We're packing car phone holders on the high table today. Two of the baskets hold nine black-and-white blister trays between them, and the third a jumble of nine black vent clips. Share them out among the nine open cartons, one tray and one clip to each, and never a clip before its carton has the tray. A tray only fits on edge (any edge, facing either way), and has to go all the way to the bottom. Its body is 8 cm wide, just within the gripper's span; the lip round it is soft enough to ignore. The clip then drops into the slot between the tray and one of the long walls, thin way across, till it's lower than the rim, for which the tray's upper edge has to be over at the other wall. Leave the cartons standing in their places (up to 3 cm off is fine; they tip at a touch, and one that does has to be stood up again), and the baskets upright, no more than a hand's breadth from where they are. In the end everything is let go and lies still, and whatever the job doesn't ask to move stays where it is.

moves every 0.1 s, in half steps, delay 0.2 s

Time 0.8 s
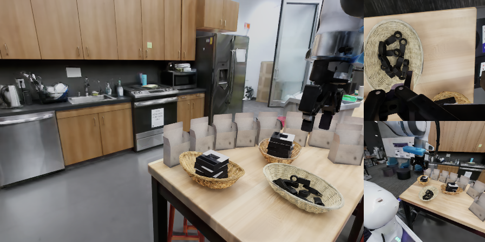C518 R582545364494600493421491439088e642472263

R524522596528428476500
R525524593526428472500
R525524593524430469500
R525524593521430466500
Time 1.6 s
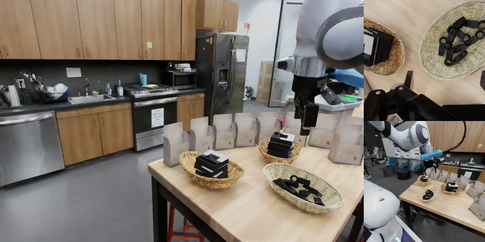C518 R591552394521594527486530406088e637467275

R524522596512434455500
R527522597509438452500
R529522596507440449500
R528522599506442447500
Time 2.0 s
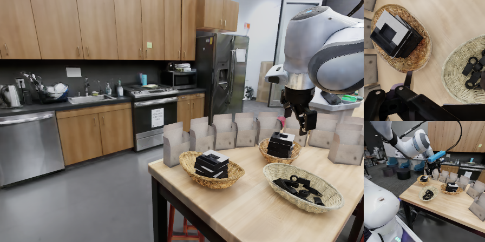C518 R595556407531586541524535409088e632465282

R527520601505444445500
R524516605503446442500
R523516606502448440500
R519516608501450438500
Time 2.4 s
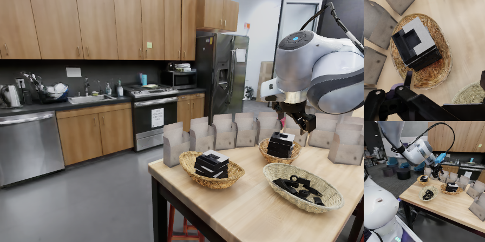C518 R599560418540575552553527420088e627464290

R516516607498452437500
R514522602497458440500
R512526594497464443500
R508526579498472454500
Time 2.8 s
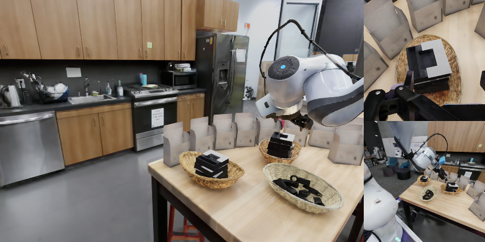C518 R604564432549559564578504437088e621464302

R506524567497480461500
R503516548498486471500
R500510534500492482500
R499500523501496488500
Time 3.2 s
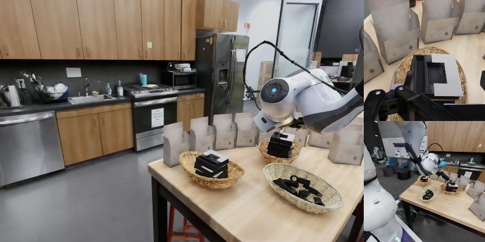C518 R605569440551552568583489446088e617466310

R500492518502498492500
R500488513503498494500
R501486511503498494500
R501486511502498495500
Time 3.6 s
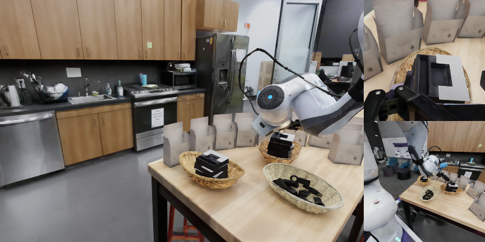C518 R605571441552551569584487447088e615467314

R501488511
R500490509
R501494506
hold
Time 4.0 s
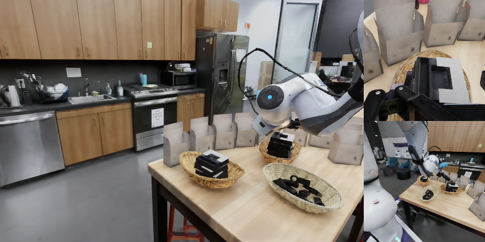C518 R605569442552550569584486447088e615467314

hold
hold
hold
hold
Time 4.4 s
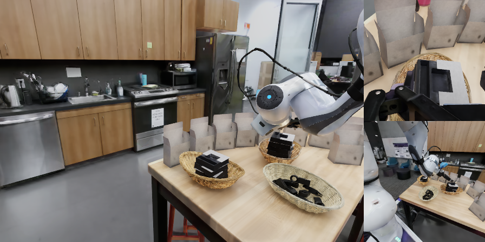C518 R605569443552550569584485448088e615467315

hold
R496514500
R492528502500502500500
R489540501
R488542504
R490536503504504503500
R493530504505504504500
R496524502505504504500
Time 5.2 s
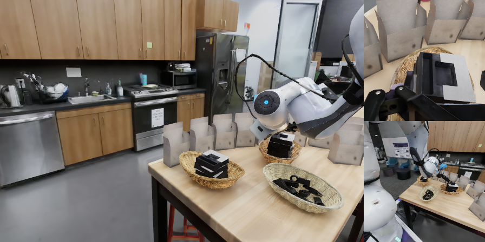C518 R604575443553550569584482448088e613468317

R498520501505504504500
R503514496506502503500
R508508494506502503500
R512506489505502504500
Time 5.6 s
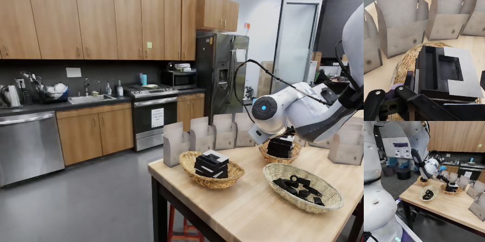C518 R604578443553550568584482448088e612469320

R511504487505504504500
R511504487503504505500
R507502487503504505500
R507502487503504505500
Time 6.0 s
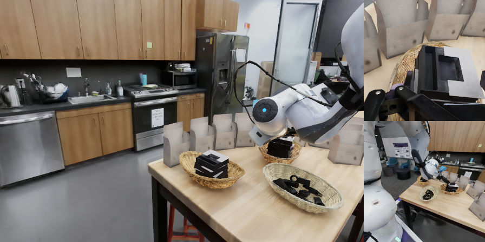C518 R605578443553549569584482448088e612469320

R507502487503502505500
R507502487503502505500
R505502488503502505500
R504498491
R501496493
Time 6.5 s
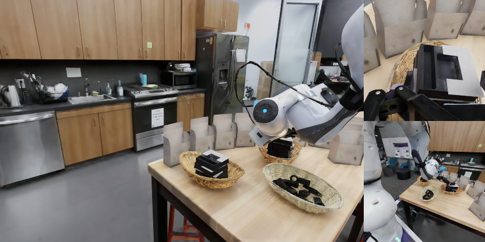C518 R606579442554549568583484447088e612469320

R500494496
R496496497
R495500498
R494502501
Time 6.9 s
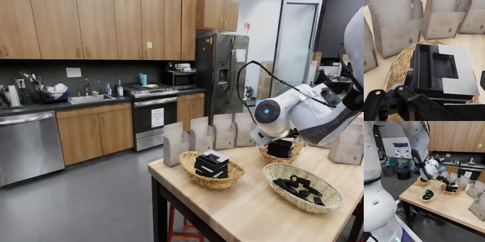C518 R607578442554549569583485446088e613469319

R496504500
R498504501
hold
hold
